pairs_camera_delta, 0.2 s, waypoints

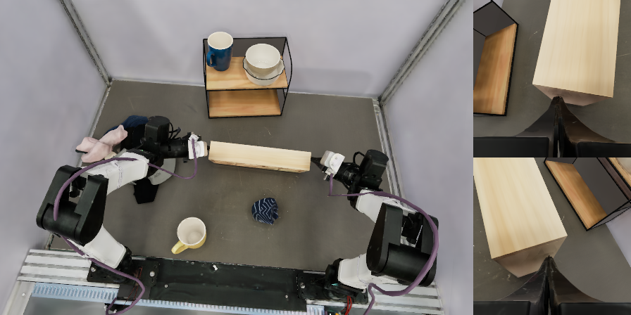R 237 4 900, -81 -43 39, 45 -89 -5, 0. L -90 -30 915, 91 -5 41, 7 100 -2, 0. Camera 921, 2 -48 -88

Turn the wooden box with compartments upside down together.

R: position x=-22 y=+0 z=-14 rotation rx=+0.8 ry=-4.9 rz=-3.6 | L: position x=+19 y=-6 z=-25 rotation rx=+4.9 ry=+7.0 rz=+4.1
